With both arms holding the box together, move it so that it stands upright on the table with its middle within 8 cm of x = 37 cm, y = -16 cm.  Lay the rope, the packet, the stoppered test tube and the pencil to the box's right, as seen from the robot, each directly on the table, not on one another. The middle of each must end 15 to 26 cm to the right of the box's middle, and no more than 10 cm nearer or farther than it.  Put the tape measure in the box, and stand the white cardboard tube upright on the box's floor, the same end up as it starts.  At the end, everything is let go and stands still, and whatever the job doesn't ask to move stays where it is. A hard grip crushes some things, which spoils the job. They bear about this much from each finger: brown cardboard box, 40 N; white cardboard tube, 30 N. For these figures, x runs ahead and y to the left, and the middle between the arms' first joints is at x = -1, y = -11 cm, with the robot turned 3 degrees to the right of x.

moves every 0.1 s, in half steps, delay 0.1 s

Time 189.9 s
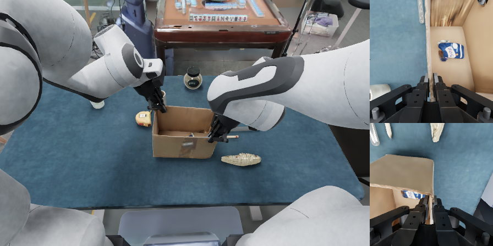C552 R523657355463593499505501400005e567529264 L482653385543590498495500400006e437532290

R498508501500500490495 L496520501500498490494
R498508500500500492495 L496516499500500492494
R500506498500500492495 L500514500500500492494
R500504498499500494495 L500512500499500494494
R500506500499500494495 L498512500499500494494
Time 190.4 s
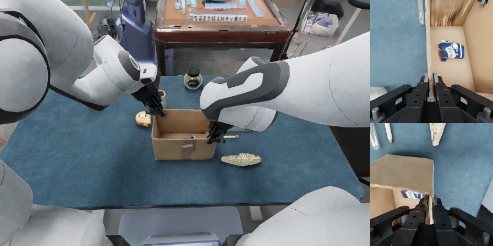C552 R523659355470596499505500400005e565529265 L481658385550587498496500400006e437533293

R500504502 L498508501
R500504500499500496495 L500508502499500496494
L500506500
hold
Re489500495
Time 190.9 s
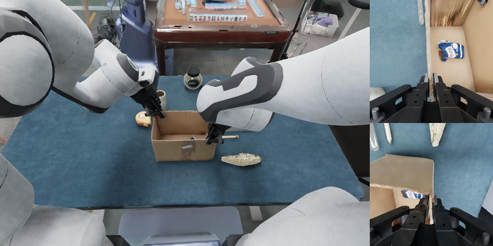C552 R522659355473596498505500400005e563529266 L481660386552585497496500400006e437533296

Re489500495
hold
hold
hold
hold
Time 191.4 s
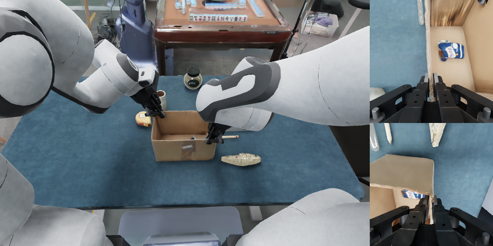C552 R522659355473596498505500400005e562529266 L481660385552585497496500400006e437533296

hold
R500502500500500498540 L500500500500500498540
R500500498500500498540 L500500500500500498540
R504478501500498498538 L487476501500498498540
R505450505502496499528 L477452501500500500540
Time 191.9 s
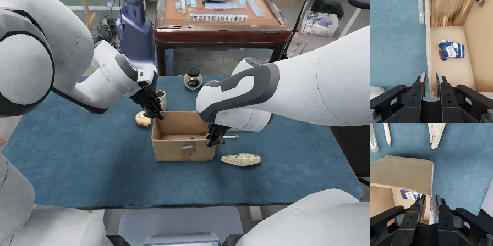C552 R523659355474597498506500400025e562529265 L480660386553585498496500400025e436533294

R500444508503484497520 L461438507501500506540
R494458507505474495511 L452444513499502514540
R490482508503480497500 L470468513499502512540
R487486509505478497500 L472480524500502518535
R485484511505470495500 L460488536501502529527
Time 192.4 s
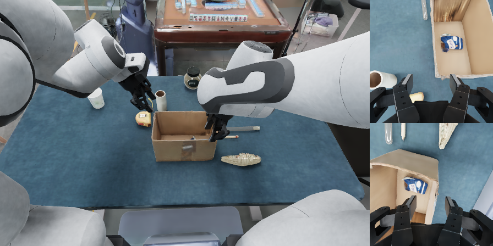C552 R522650357477597497522502403045e564529260 L471649389546589498495501400062e435531289

R478482513506466493500 L453490548501502537519
R478484513506464493500 L459494550499502537510
R480488514507464496500 L462512544499502537500
R480486514507466496500 L462520546501502537500
R481486512505470495500 L470542538501502529500
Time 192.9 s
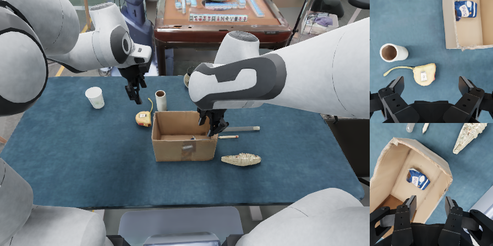C552 R518647360484599497553506415045e563529262 L459649400516599499492500400085e435533296

R481488512505474495500 L476558529501500521500
R483492510505476495500 L483562520503500515500
R483490510505472495500 L490556514502500511500
R481488512505468495500 L499552506
R486490509503480497500 L501534502
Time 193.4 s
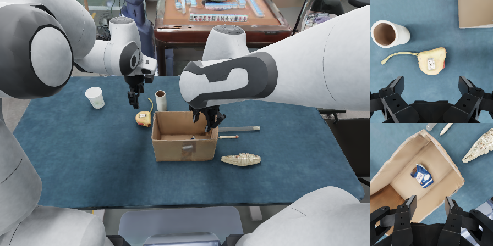C552 R515644362489599498574506433045e562529265 L454664406500600500490500400085e437538306

R486490509505480497500 L499512504
R483490510507470496500 L500492500
R474484514508464494500 L500492498
R476486515506464493500
R478486513506466493500
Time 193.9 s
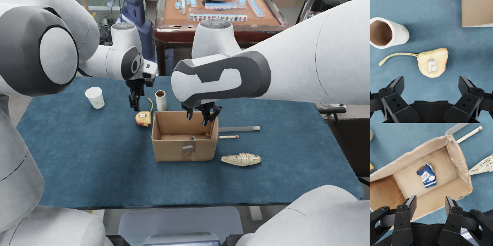C552 R511641365494600500589505456045e561529266 L454667406500600500491500400085e437540309

R481486512507468496500
R484490506505480497500
R486492507502484499500
R487492509503480497500
R484492508505480497500
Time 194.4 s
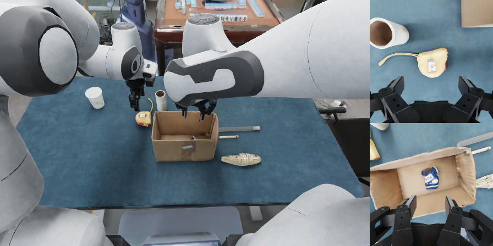C552 R508639367498600503598503478045e560529268 L454667406500600500491500400085e437539309

R486494505504486499500
R488494505504486499500
R488492507505482497500
R488492505502488499500
R491496502
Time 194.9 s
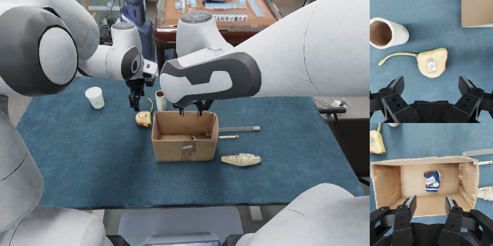C552 R505638368500600506600500493045e560529269 L454667406500600500491500400085e437539309

R496498501
R494498501
R494498501
R496498501
hold
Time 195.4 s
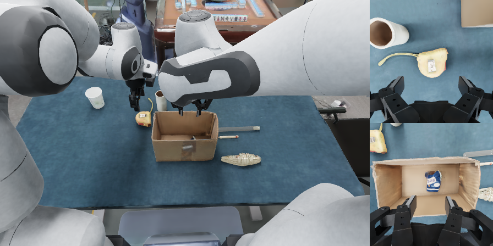C552 R505637368500600506600501494045e559529269 L454667406500600500491500400085e437540309

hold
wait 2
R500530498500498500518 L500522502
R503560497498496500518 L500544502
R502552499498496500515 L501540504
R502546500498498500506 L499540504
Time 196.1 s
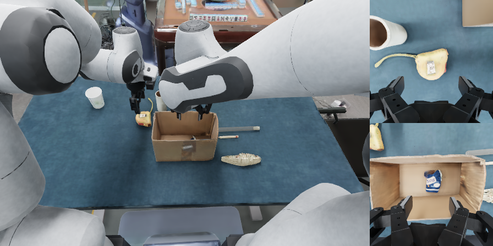C552 R505647368500600505600500496063e557529273 L454673406500600499491499400085e437541312

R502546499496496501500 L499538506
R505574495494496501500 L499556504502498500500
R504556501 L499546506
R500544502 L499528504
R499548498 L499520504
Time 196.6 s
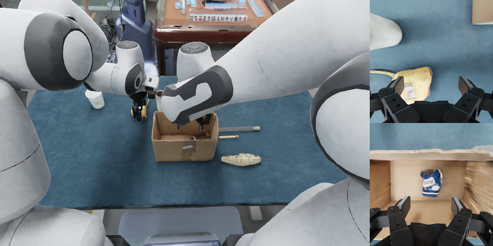C552 R506658368500600502600500498063e551530282 L454682406500600500492500400085e438546318

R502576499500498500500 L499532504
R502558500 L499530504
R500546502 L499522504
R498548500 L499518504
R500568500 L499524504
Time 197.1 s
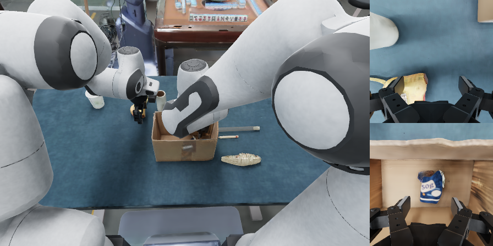C552 R506672367500600502600500499063e546532289 L454688406500600500492500400085e438548320

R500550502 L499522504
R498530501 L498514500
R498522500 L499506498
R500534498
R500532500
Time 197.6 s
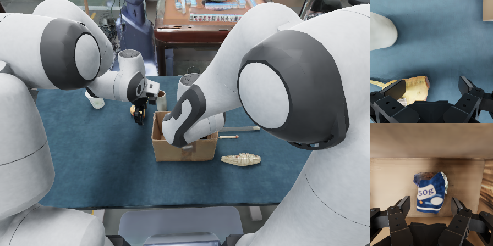C552 R506684367500600502600500499063e540535298 L454690407500600500492500400085e439549322

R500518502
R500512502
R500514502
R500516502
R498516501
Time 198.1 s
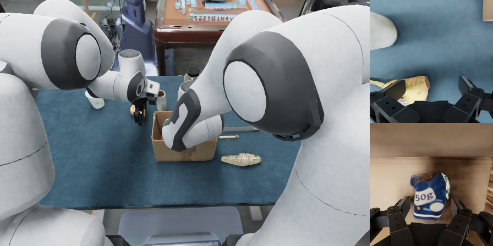C552 R506689367500600502600500499063e537538302 L454690407500600500492500400085e439549322

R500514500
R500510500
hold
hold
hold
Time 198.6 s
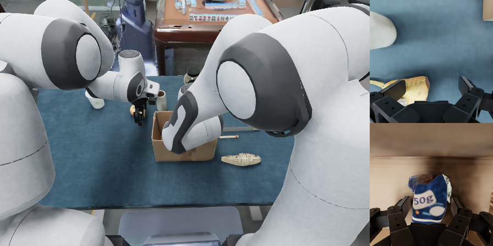C552 R506691367500600502600500499063e535539304 L454691407500600500492500400085e439549322

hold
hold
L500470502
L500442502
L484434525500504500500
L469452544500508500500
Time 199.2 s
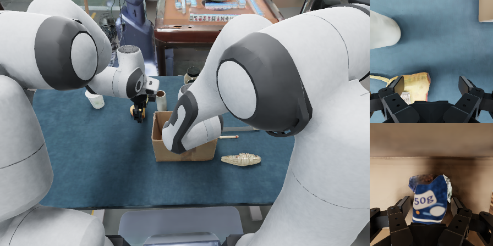C552 R506691367500600502600500499063e535539304 L454684407500600500491500400085e438548320

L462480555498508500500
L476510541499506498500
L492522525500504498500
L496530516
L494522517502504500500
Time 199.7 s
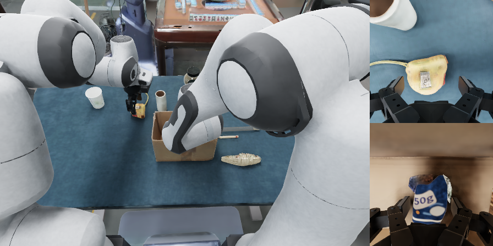C552 R506691367500600502600500499063e536539304 L447685416500600499486499401085e436550323

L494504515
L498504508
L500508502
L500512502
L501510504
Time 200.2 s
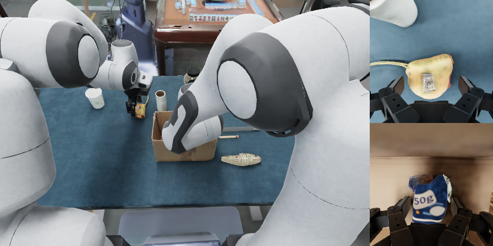C552 R506691367500600502600500499063e536539304 L446688417500600499485499401085e436553326

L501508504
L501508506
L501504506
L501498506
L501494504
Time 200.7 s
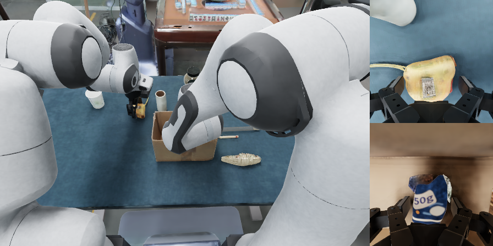C552 R506691367500600502600500499063e536539304 L446691417500600499485499401085e436554328

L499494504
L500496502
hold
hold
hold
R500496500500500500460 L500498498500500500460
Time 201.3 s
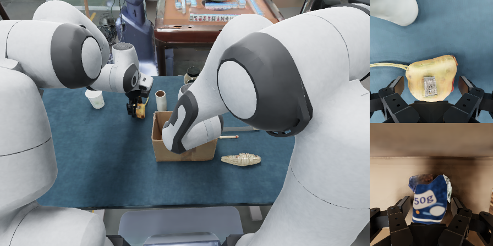C552 R506691367500600502600500499063e536539304 L446691418500600500484500401085e436554328

R500492500500500500460 L500498498500500500460
R500492500498500500460 L500496498500500500460
R500496500498500500460 L500498500500500500460
R500500500500500500460 L500498500500500500460
R500500502500500500460 L500496502500500500460
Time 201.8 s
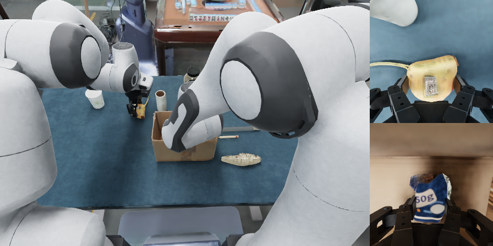C552 R506690367500600501600500499040e537538302 L446690418500600500484500401068e436553327

R500474500500500500460 L502472499500496500460
R500446502 L505448497500494500490
R500414500 L513434489500482498490
R502408499 L521442480500470498490
R507420498500504498490 L524462479500472500490
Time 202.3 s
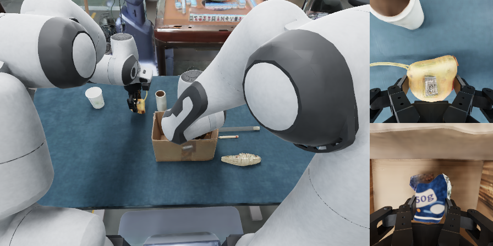C552 R506678368499600501600501499040e542534295 L448680417500600500495500400068e437549322

R510430500500510498490 L523468483500474500490
R510442500500510498490 L515472487500476500490
R512438503500512500490 L512472486500478500490
R513434505500516500490 L516472485500478500490
R517428506500518498490 L520470484500476500490
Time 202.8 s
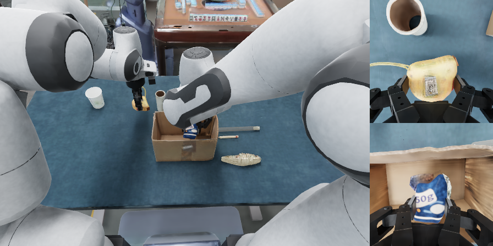C552 R508660368499600502599501490040e552530281 L453673412500600500518500402068e439544315

R516432504500518498490 L523462481500472500490
R516436504499516498490 L526454479500466500490
R510466502498510500490 L528442476500466498490
R504488501 L528438476500470498490
R498508500 L519456482500480500490
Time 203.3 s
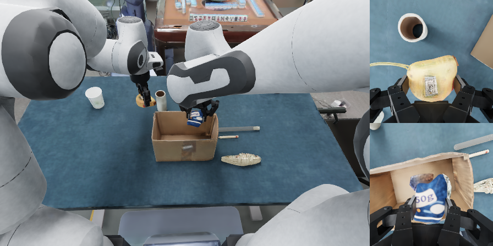C552 R511645369500600501597500477040e558529273 L460661407500600500545500411068e440539307

R498506501 L516456485500486500490
L515456487500488500490
L515446487500488500490
L513454489500490500490
L507478496
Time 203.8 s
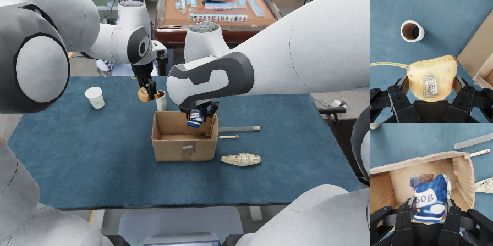C552 R511646369500600501597500477040e557529273 L464649403500600500557500418068e439535298

L505484497
L505482497
L505476497
L505480497
L504484499
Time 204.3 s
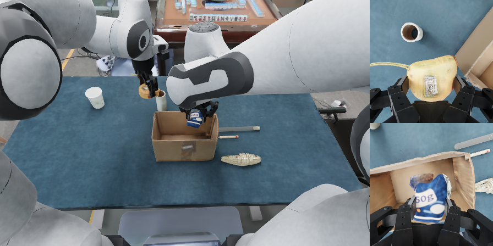C552 R511646369500600501597500477040e557529273 L466644402500600500558500418068e439534295

L504484499
L504482499
L502486499
L502492499
hold
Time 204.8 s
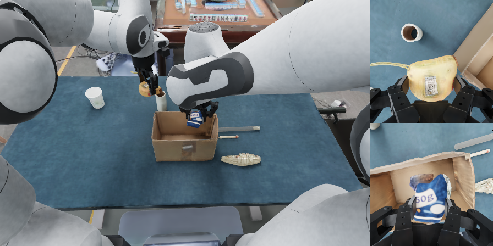C552 R511646369500600501597500477040e558529273 L466641402500600500558500418068e439533294

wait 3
R525500500500510498490 L520500486500490500490
R547500501500520498490 L540502471500482500490
R567498502500524500490 L556504456500480500490
R568496500500526502490 L556502454502478500490
R558498500500524500490 L544504461502480500490
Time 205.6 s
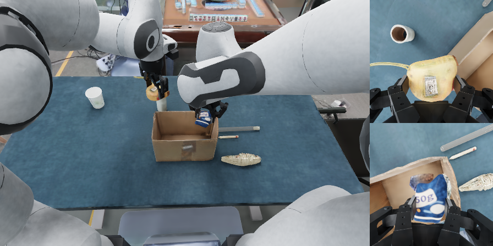C552 R521646370500600501593500463040e559529271 L475641395500600500568500426068e439532291

R558500500500524498490 L549504460500480500490
R560500500500526498490 L551504459500478500490
R562498501500524500490 L553504459500480498490
R562498501500524500490 L553502459500480498490
R558498500500526500490 L551504459500478498490
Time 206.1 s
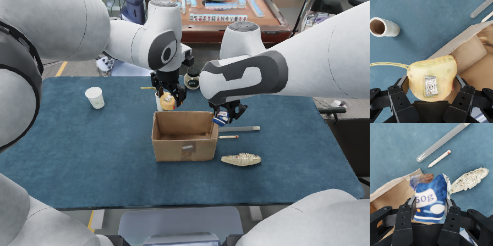C552 R538646371501600501580500440040e562529268 L489642383500600500582500442068e440531286

R558500500500524500490 L551504461500480500490
R554504499500524500490 L554504457500480500490
R552508498500526500490 L551504459500478500490
R546512499500524500490 L549504460502478499490
R541522502500526500490 L548520462502480499490
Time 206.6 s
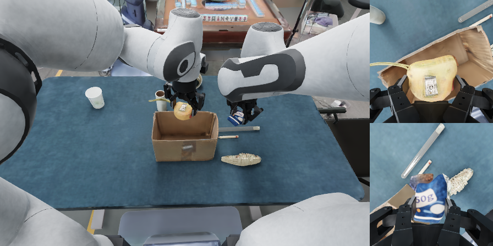C552 R550647371501600501565500424040e563529267 L502642374500600500591500458068e442531283

R534532502500528498490 L544536463500482500490
R526532502500522498490 L535538474500486500490
R518536500502522500490 L521548491500494500490
R513542499502526500490 L501560502
R511550498500524500490 L497572505
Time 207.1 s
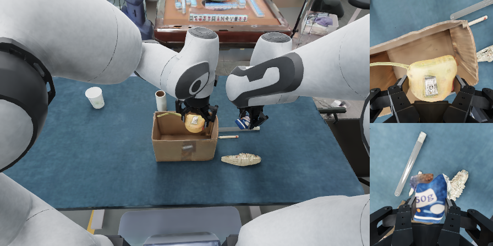C552 R558655372502600501545500411040e562529272 L510651367499600500595501469068e445532285

R504556499500524500490 L501572504
R500558502500526500490 L503566503
R498558500500524500490 L501564502
R498560500500524500490 L501570502
R500558502502526500490 L501570504
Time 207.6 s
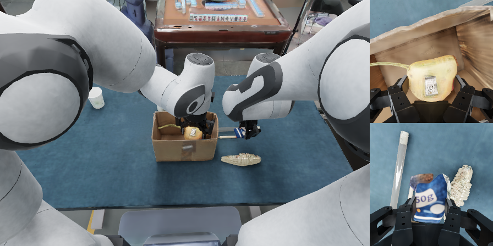C552 R559670371503600500524499403040e558530285 L510669367499600499595500469068e450535295

R500558500502524500490 L501564502
R498554500500518500490 L501550502
R498544500500514502490 L500534502
R498534501500510502490 L499524504
R498528501501508502490 L500522502
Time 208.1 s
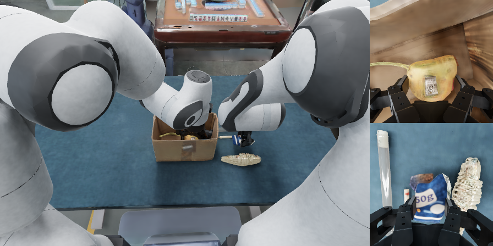C552 R559683371502600500506499400040e555534297 L510682367500600500595500469068e454540303

R498522501500506500490 L501520502
R498518500 L501516502
R500516500 L501514504
R500514502 L501514502
R498514500 L501514502
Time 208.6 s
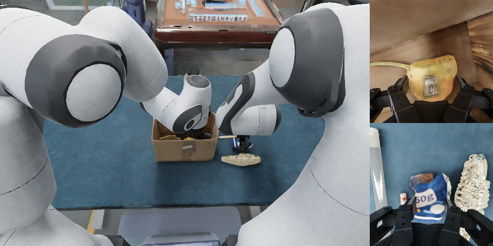C552 R559688371503600500503499400040e553536303 L510686367500600500595500469068e456542306

R500514500 L501514502
R500512500 L499512504
R500506500 L499506504
hold
hold
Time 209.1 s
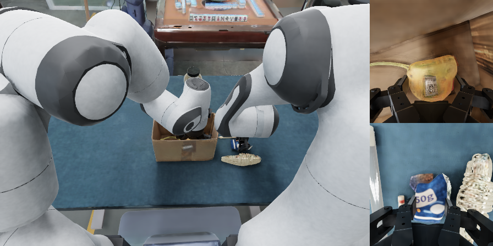C552 R559691371503600500503499400040e552537306 L510689367500600500595500469068e457543307

hold
hold
R500500500500500502514 L500500500500500498514
R500500500500500500511 L500500500500500498508
R500476500500500500511 L500480500500500500508
R498454500500500500505 L499460498
